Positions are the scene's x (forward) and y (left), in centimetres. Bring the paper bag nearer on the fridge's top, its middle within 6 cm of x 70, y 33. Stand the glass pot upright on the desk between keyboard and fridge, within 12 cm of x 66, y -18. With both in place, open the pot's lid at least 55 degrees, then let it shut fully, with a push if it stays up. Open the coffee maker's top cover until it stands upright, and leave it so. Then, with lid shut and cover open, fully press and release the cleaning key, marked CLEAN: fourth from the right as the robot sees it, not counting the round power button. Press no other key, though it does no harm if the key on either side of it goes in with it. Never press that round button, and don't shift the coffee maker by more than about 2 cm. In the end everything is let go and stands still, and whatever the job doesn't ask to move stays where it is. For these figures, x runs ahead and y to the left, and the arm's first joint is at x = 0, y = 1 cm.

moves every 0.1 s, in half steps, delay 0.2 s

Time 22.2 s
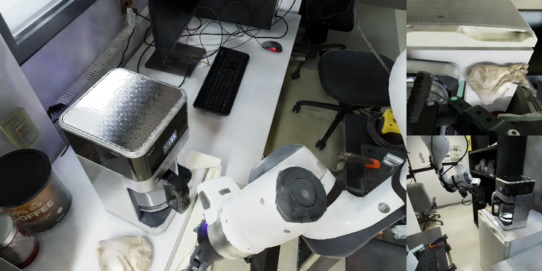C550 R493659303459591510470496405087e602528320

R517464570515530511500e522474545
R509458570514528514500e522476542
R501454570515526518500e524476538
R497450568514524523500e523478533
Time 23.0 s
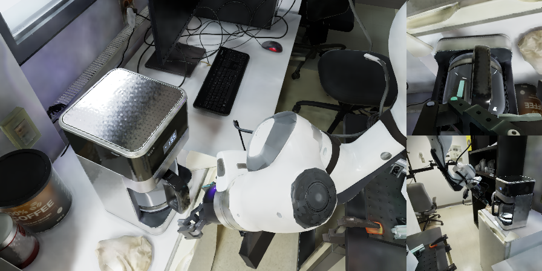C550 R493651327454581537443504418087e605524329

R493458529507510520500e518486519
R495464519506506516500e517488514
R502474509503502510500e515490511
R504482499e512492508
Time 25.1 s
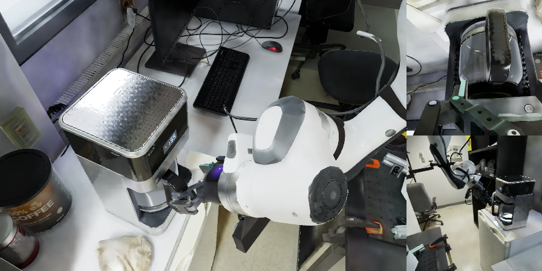C550 R491643336446571546435500424079e607521333

R447554521500504500494
R449548517
R452542511
R456536510
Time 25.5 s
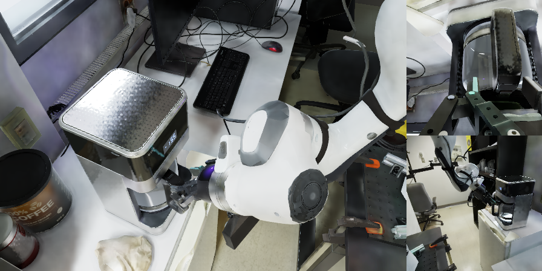C550 R487648340448571548433501426058e602524333

R462530508
R464528507
R467528504
R467528504
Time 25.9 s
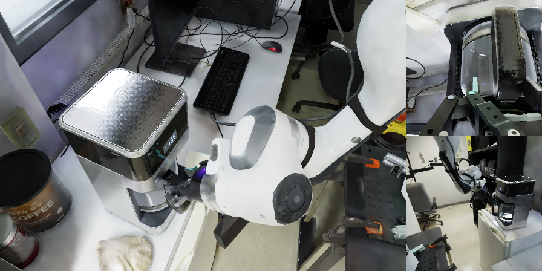C550 R484652342448570549432501426058e598527333

R468530506
R470530504
R473526502
R476520499
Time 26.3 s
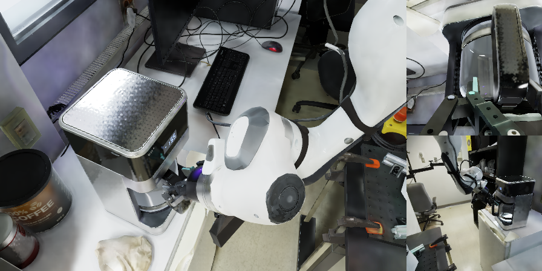C550 R483654343448570549432501427058e597529333

R477516498
R479514497
R483514498
R489512499
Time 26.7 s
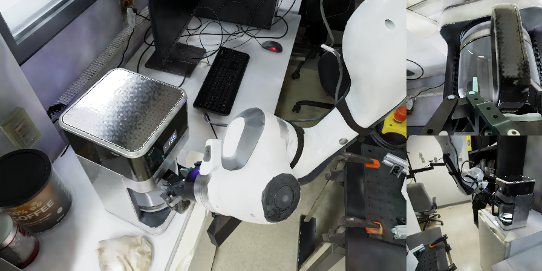C550 R481655343448570548432501426058e595530333

R493506498
R497502497
R500496497
R502496499
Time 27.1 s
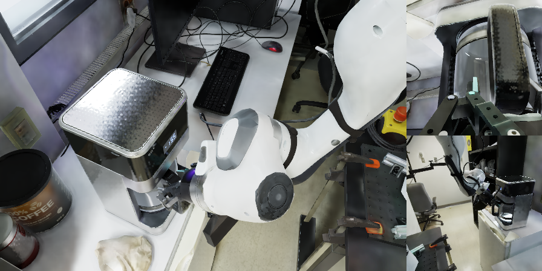C550 R479657343448571547433500426058e593532333

R503496497
R504496499
R503496500
R504496502
R504496502
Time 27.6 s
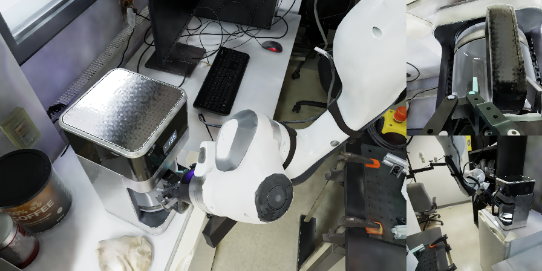C550 R479657343447571547433500425058e593532333

R504496502
R504496502
R504496502
R504498502500502500460
R503498500500502500460
R504498502500502500460
R506500501500502500460
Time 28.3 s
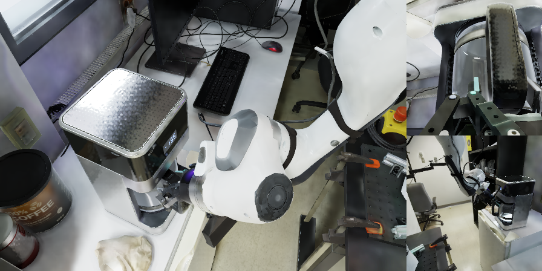C550 R479657343447571547433500425050e593532333

R504500502500502500466
R504500502500502500469
R504500502500502500469
R504500502500502500469
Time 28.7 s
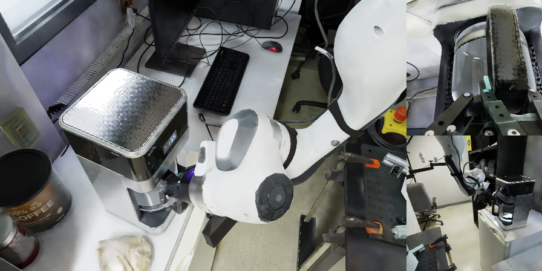C550 R479656343447571547433500425031e593532333

R504500502
R504500502
R504500502
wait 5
R506494498
R512488493
R530488483
R545490473
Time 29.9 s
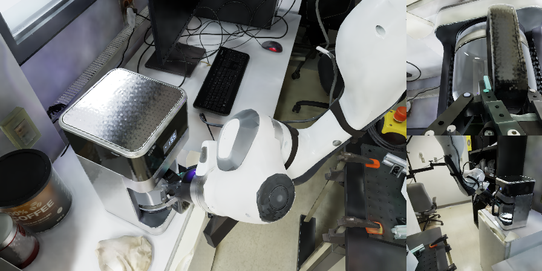C550 R480656343448571548433500426031e594531333

R562488461
R577490451
R587492445
R590490446
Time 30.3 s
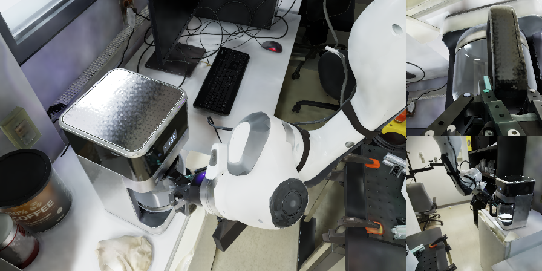C550 R486656341449571548432500427031e597529332

R574486454
R571484457501494502490
R563480460501494504490
R556478464501494504490
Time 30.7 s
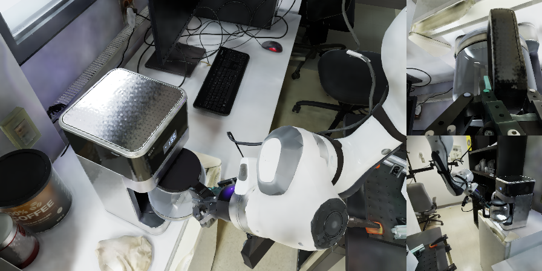C550 R499657333450572548431501428031e603524330

R534478472501494504490
R525476474501494504490
R518474477502494506490
R513474478502496506490
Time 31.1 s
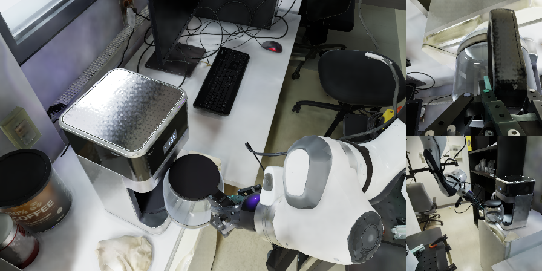C550 R509658329450572548431501427031e608521329

R510474478502496506490
R503472479502496506490
R499470480501496507490
R497468481501496507490
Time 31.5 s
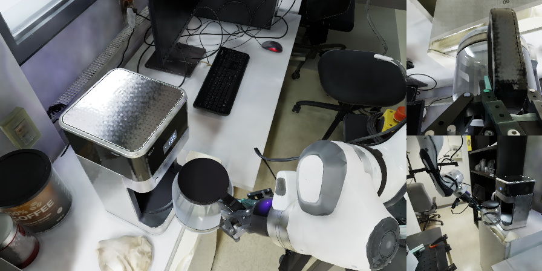C550 R515658327451573548432502427031e610520329

R496468483501496507490
R495468481502496506490
R490468482502496506490
R486470486502496506490
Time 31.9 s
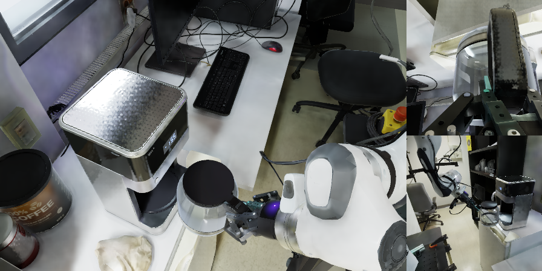C550 R517658326450573548432501427031e612519329

R481470487501496507490
R480470488501496507490
R478470490501496507490
R478470490501496507490
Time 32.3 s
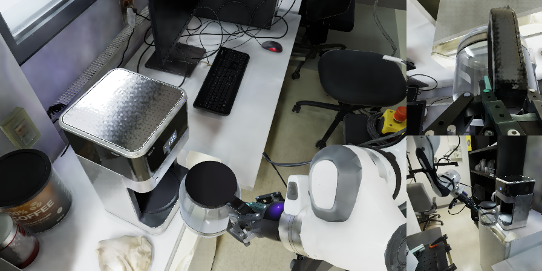C550 R519658325450573548432501427031e613519329

R479474491502496506490
R482480491
R485490494
R489498496
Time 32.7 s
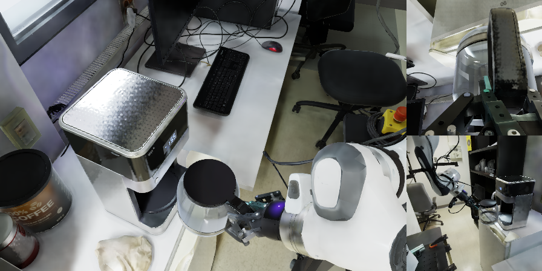C550 R517655324449571548432500427031e614518329

R492504499
R496506501
R496506501
R498508501
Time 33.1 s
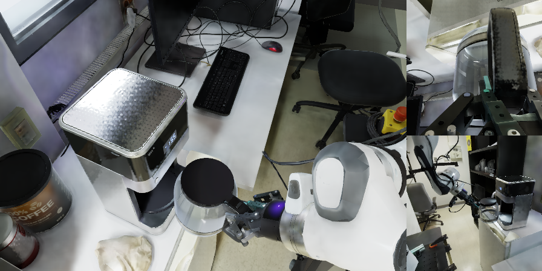C550 R516653324447570547433499426031e615518329

R498508501
R498506501
R497504500
hold
hold
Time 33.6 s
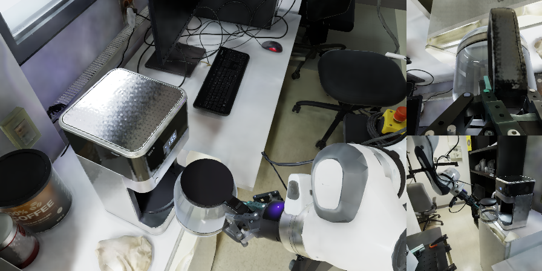C550 R516654324447570547433500426031e614518329

hold
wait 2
R510500531
R519498560499502498490
R526498580499504498490
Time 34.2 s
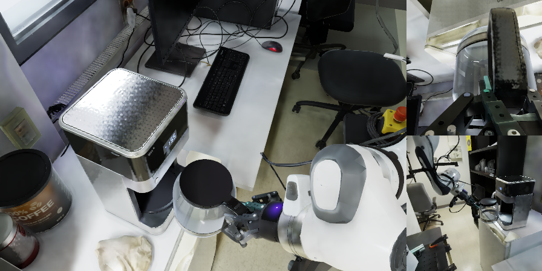C550 R516654324447570548433500426031e614518329

R536496593497504500490
R543492592493504501490
R545488585491504502490
R548486582491504502490
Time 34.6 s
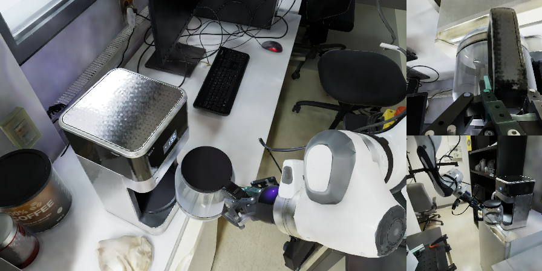C550 R516655335449569550432503427031e614518332

R548484582491504502490
R549486577491504502490
R547488578491504502490
R548488580491504502490
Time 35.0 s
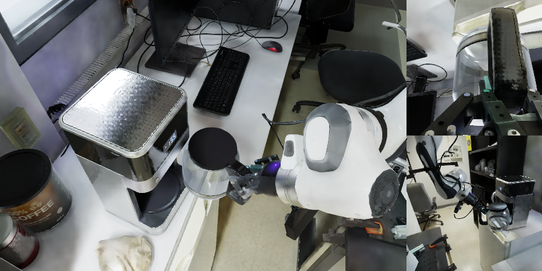C550 R520654349450570551431504428031e617516336

R547488575491504502490
R546488576490506503490
R546490576490506503490
R543490573490506503490
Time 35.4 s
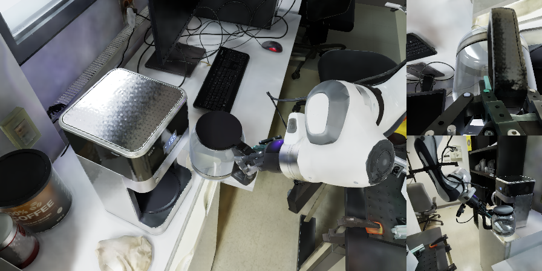C550 R524654363451570552430504429031e620515340

R542492575490506503490
R539494577490506503490
R536496571491506505490
R532500575491508502490
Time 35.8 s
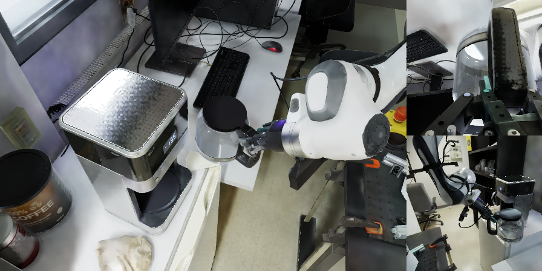C550 R528653377452570553428504430031e622514344

R527502576491510502490
R521504571490510503490
R515508577490510503490
R510514580490510503490
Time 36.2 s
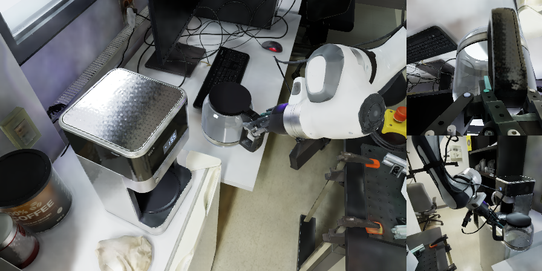C550 R532653390453569555426504433031e622514348

R506520579491510502490
R506526581490510501490
R506530581490510501490
R503528573490510501490
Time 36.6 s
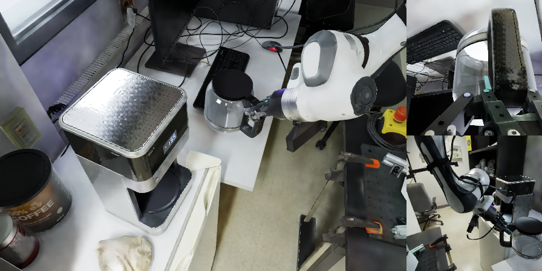C550 R534653403455568557423503436031e620515351

R504544570490510501490
R504558564490510501490
R503552541490508501490e461528543
R502572524490506501490e456534550
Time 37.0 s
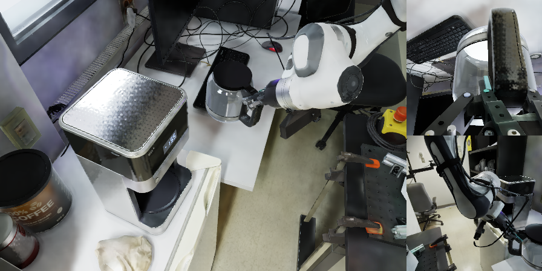C550 R534656416457568559421503439031e614518354

R502586512488504502490
R502574506491504502490
R501584502491504502490
R499592496493504504490e466546568
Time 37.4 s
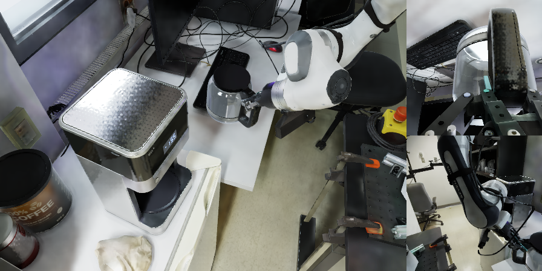C550 R535665421458569559420503440031e608523360

R499588493493504504490
R505596496491504502490
R506598495491504502490
R503590495493504504490
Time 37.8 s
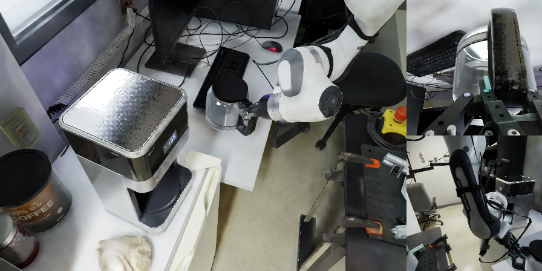C550 R534676422458569559420503440031e602529367

R504586492493504504490
R504576489493504504490e491550567
R504560489491504502490e500542562
R505548491491504502490
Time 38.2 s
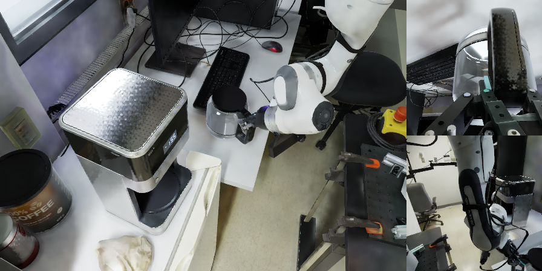C550 R534688423459569559420503440031e598536376

R506536492493502501490
R506530492493502501490
R505528488e521522550
R506528485e526524556
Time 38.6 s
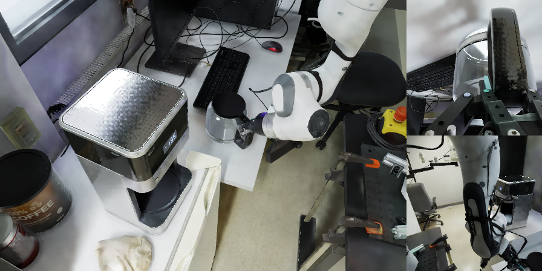C550 R534694423459570559419501441031e598542383

R510530487
R514526491
R511526488e527524548
R507524484e528524549
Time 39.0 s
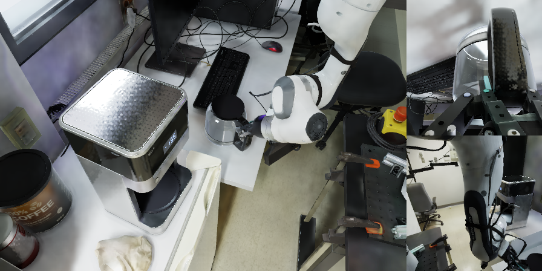C550 R533697423459570559419501442031e600544388

R506522482
R508518485
R507512484e516510523
R505508481e513506515
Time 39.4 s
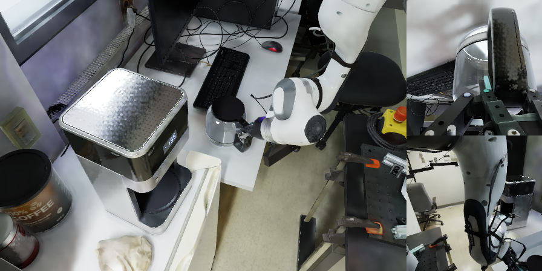C550 R534700423459570559419501442031e602547394

R503504479
R505504481
R507504484
R508504488
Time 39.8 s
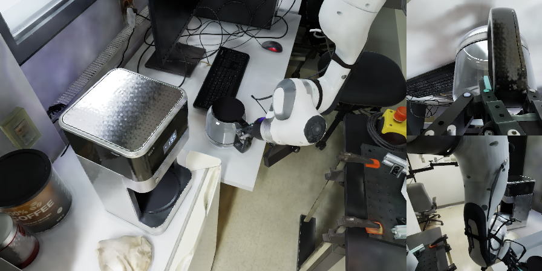C550 R534700423459570558418501442031e604549396

R508502491
R506500495
R505498496
R505498496
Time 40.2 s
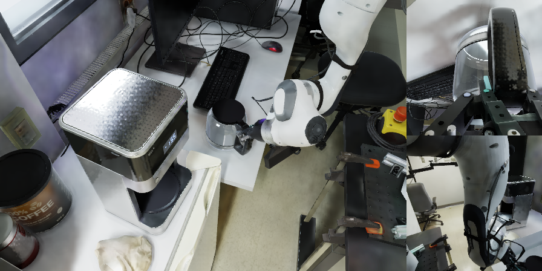C550 R534701422459571557419500442031e604549396

R505498496
R505498496
R503498497
R503498497
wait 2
R500498500500500500540
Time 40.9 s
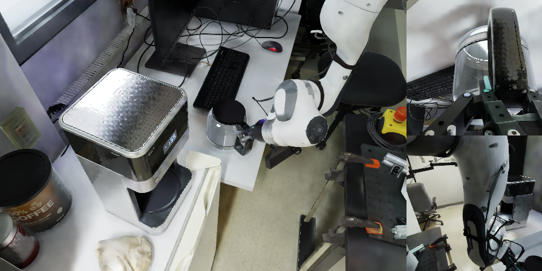C550 R534701421459571557419500442031e604549396

R498498501500500500540
R500498503500500500540
R500502500500500500540
R505508496499500498538
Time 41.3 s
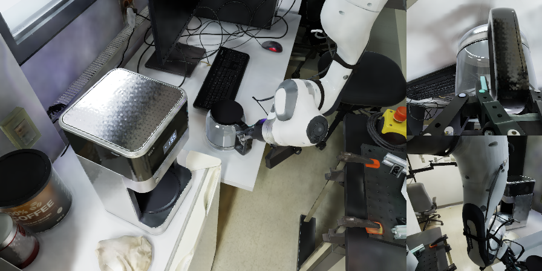C550 R534700421459571557419500442044e604548396

R503512495499500498529
R502510496499500498519
R500510497500500500509
R500508500
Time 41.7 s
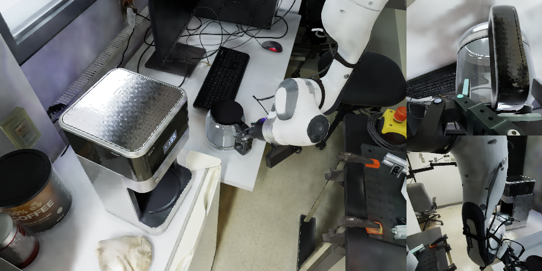C550 R535700421458571557419500441083e605548396

R500508500
R498508501
R498506501
R497506503
R495502504
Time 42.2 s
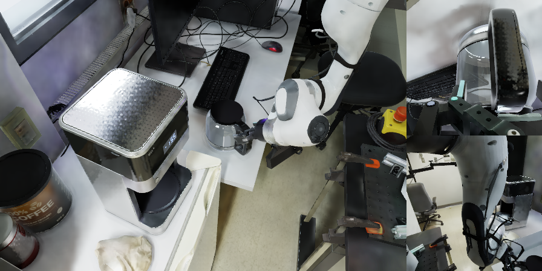C550 R535700421459571557419500441087e605548396

R495502504
R494500505
R495500504
R505478491
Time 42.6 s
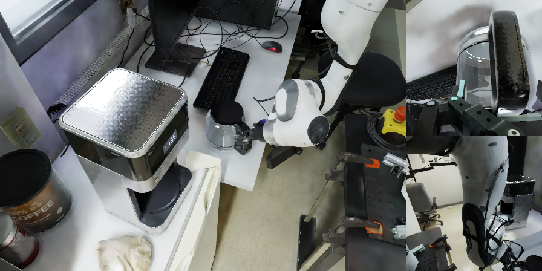C550 R535701421459571557419500441087e604548396

R515454477
R517438473498506501500
R518424469497510500500e546438480
R505428481493522501500e542448485
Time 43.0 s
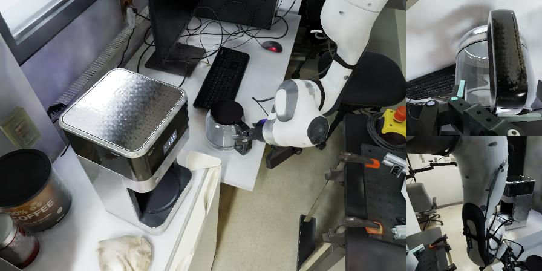C550 R535700420458571557419500441087e605548396

R496438493489532499500
R488454507487540497500
R477464514486544496500
R469472516486542496500
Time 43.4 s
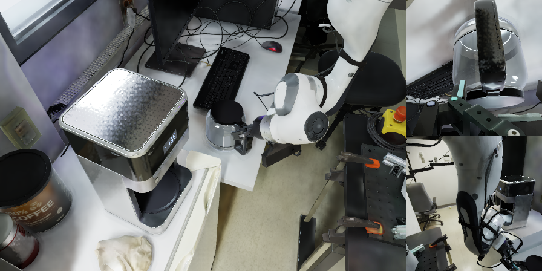C550 R533692418463572559413496451087e607543393

R468478514486536496500e502506509
R471484509486530496500e502510512
R483494504489520496500
R488500505491516495500
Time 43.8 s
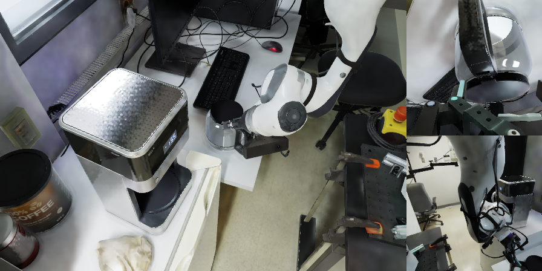C550 R528688420476576561405493471087e607542392

R491502505491516495500
R491500505491518495500
R487496506492518496500
R485494504492518496500
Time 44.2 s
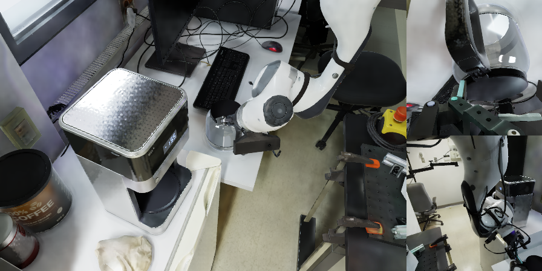C550 R525687421482578560402492480087e606543393

R488496502492514496500
R493498501493508495500
R499500498493504495500
R502500499495502494500
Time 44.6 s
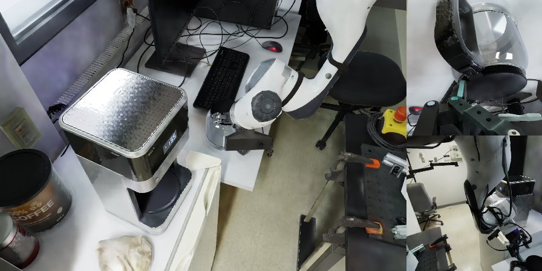C550 R523687422486579559401491489087e605544393

R503498497496502495500
R503498497496500495500
R503498497
hold
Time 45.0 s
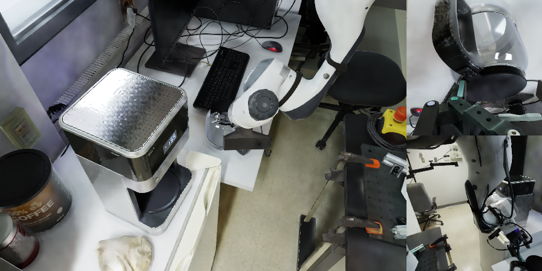C550 R523687422487580559401492490087e605545394

R504500502
hold
hold
hold
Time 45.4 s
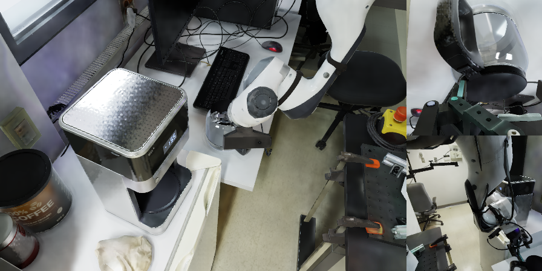C550 R523686422488581558401493490087e606545395

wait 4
R497510503
R494518505
R491520505
R490524506
R490524506
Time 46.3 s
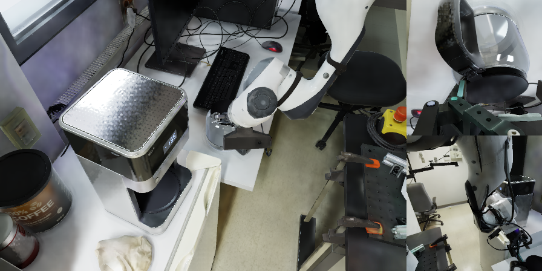C550 R523688422489581557401493490087e606546395

R490518506
R491518508
R491518508
R491520508
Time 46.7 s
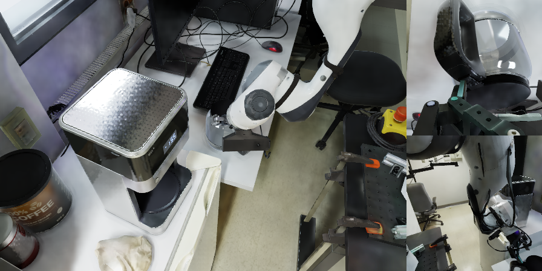C550 R523690422490582556401493491087e605548396

R491524508
R491520508
R491516508
R492512506
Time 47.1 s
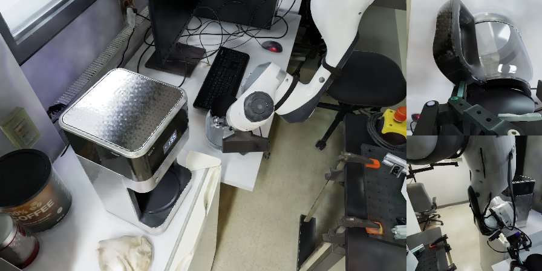C550 R523692422490582556401494491087e605549397

R492508506
R493506504
R495506504
R497506503
